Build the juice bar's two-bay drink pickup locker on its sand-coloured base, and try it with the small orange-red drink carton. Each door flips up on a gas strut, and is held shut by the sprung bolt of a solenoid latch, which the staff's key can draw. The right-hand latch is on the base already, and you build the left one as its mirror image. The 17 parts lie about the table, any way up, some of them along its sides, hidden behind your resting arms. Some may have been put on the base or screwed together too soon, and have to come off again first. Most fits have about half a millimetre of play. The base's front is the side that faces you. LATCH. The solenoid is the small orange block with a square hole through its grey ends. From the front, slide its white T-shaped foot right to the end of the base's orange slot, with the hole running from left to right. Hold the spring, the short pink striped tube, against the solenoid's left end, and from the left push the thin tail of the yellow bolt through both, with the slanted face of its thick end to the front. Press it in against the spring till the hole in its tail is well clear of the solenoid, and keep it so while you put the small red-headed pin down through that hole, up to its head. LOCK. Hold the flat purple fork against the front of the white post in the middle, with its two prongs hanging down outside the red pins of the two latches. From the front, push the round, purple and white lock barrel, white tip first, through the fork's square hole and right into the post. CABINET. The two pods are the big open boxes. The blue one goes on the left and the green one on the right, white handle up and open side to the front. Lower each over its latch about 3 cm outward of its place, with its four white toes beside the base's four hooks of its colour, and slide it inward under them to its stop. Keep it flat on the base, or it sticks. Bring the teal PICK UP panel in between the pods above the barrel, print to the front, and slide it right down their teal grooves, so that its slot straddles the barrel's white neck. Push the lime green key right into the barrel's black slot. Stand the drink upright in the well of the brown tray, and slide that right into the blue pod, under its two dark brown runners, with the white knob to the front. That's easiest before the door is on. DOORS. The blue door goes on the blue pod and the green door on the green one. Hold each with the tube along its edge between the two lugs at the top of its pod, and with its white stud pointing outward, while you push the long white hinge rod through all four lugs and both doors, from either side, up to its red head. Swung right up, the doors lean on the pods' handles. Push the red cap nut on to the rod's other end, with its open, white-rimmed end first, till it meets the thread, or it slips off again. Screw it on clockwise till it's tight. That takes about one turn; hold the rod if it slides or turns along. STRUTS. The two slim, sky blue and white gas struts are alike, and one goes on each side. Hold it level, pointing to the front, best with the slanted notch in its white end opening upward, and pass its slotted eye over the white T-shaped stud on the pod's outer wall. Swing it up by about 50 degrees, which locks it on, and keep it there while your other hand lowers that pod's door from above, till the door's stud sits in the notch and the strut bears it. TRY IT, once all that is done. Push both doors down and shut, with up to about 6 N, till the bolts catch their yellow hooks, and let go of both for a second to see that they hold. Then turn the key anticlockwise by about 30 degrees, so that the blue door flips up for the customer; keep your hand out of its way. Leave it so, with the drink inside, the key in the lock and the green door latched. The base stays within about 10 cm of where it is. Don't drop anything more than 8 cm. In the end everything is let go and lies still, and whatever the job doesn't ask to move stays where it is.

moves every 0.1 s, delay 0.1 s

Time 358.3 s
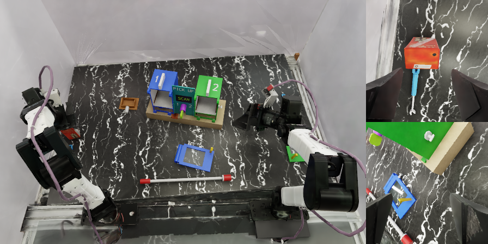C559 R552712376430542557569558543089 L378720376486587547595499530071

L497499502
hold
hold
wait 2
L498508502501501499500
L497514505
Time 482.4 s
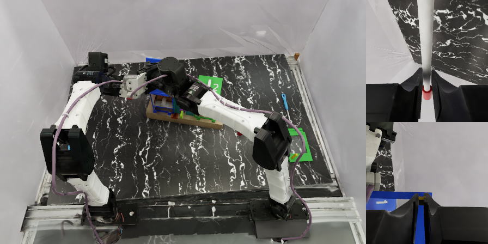C559 R463662402425520563505407536009 L427696409512582556483558420010

L507501498
L509501497499500499490
L511501497
L511501497
L511501497
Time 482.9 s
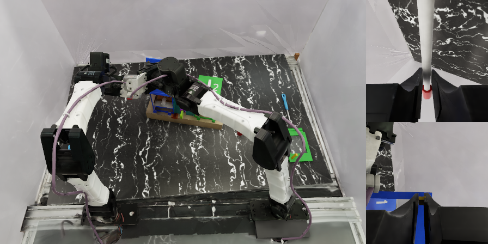C559 R463662402425520563505407536009 L427696409510582557483557420010

L510501497
L510501497
L510501497499501497490
L510501497499501497490
L509501497499501497490
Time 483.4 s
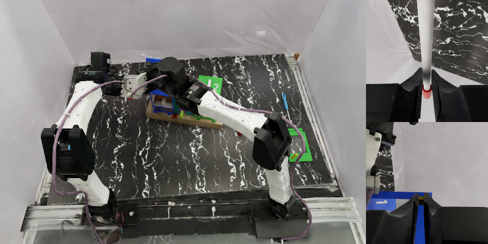C559 R463662402425520563505407536009 L427696409508582557483557420010

L509501497499501497490
L509501497499502497490
L509501497499502497490
L509501497499502497490
L509501497499502497490
L508501497499502497490
L509501497499502497490
L508501497499502497490
L508501497499502496490
R500501500500500500527 L509501497499502496490
R500500500500500500527 L509501497499502497490
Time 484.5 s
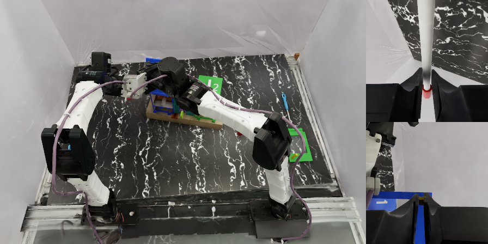C559 R463662402425520563505407536010 L427696409508582557483557420010

R500500500500500500525 L508501497499502497490
L508501497499502497490
L508501497499502497490
L508501497499502497490
L508501497499502497490
L508501497499502497490
L508501497499502497490
L508501497499502497490
L508501497499502497490
R506495494 L508501497499502497490
R513490489 L508501497499502497490
R518484483 L508501497499502497490
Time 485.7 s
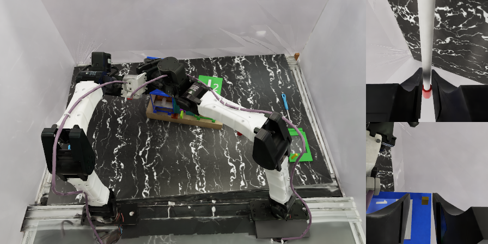C559 R463662402425520563505407535035 L427696409508582557484557420010

R523480479 L508501497499502497490
R518484482 L508501497499502497490
R513496489 L508501497499502497490
R507510495497501497500 L508501497499502497490
R503520498496501495500 L508501497499502497490
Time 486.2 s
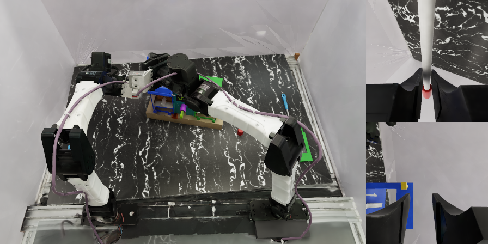C559 R469651398424514563509406532035 L427696409508582557484557420010

R502521498496500495500 L508501497499502497490
R502518498496500495500 L508501497499502497490
R502516498496500496500 L508501497499502497490
R502510499498500497500 L508501497499502497490
R501504499 L508501497499502497490
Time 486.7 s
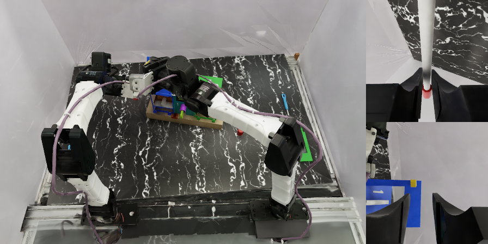C559 R469656397425520563505406535035 L427696409508582557484557420010

L508501497499502497490
R501497499 L508501497499502497490
R501496500 L508501498499502497490
R501496500 L508501497499502497490
R501496500 L508501497499502497490
R500496500 L508501497499502497490
R500496499 L508501497499502497490
R500496500 L508501497499502497490
R500496500 L508501497499502497490
R500497500 L508501497499502497490
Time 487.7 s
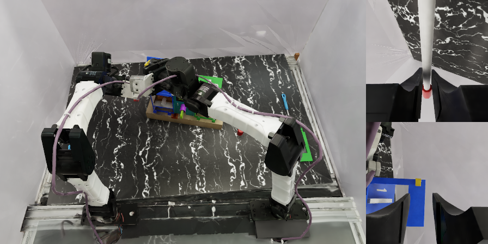C559 R470657397425521563504407536035 L427696409508582557484557420010

R500497500 L508501497499502497490
R500498500 L508501497499502497490
R500498500 L506503497499502497490
L504504497499502497490
L505503498499502497490
L507502499499503497490
L507501499499503497490
L507499499499503496490
L506499498499502497490
L505498497499502497490
L504498496499502497490
L504499494499502497490
L504500494499502497490
L504502493499502496490
L504503495499502497490
